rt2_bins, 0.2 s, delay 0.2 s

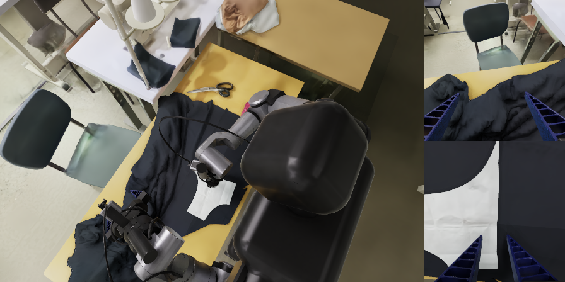R 226 -62 21, 0 0 -100, 19 -98 0, 41. L 442 223 254, 82 -12 -57, -14 -99 2, 103. Camera 139 137 1059, 18 -31 -94, -87 -50 0

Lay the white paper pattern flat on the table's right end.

0 127 128 126 128 128 128 156 128 128 128 128 128 128 0
